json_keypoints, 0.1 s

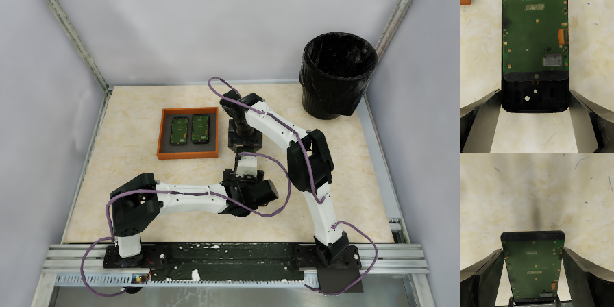R 355 -55 95, 19 -4 -98, -6 -100 3, 63. L 224 -47 84, 79 -4 -61, -6 -100 -2, 70. Camera -154 -39 966, 49 4 -87, 1 -100 -4
{"right": {"points": [332.1, -49.8, 212.3, 357.8, -13.4, 93.5, 352.9, -95.9, 95.9]}, "left": {"points": [129.2, -42.0, 156.5, 221.6, -91.9, 82.9, 227.2, -1.7, 84.3]}}

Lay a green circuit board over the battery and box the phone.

{"right": {"points": [331.6, -50.7, 219.4, 357.2, -18.7, 101.2, 353.0, -89.2, 102.4]}, "left": {"points": [129.1, -41.9, 156.8, 221.7, -85.4, 83.2, 226.6, -8.1, 84.4]}}
